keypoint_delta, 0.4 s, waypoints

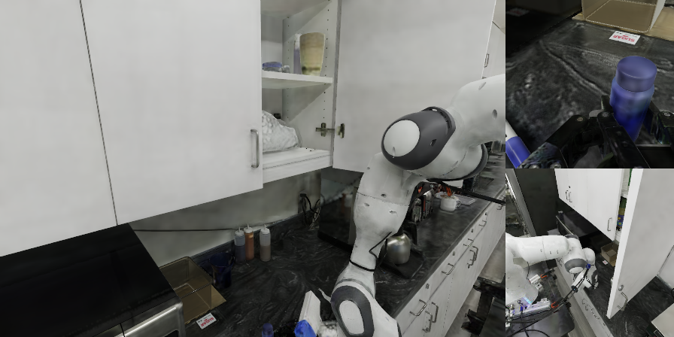R 24 638 560, -85 39 34, 38 1 93, 33. Camera 685, -1 23 97, 100 2 0

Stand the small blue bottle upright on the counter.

R494512520513498538490496477
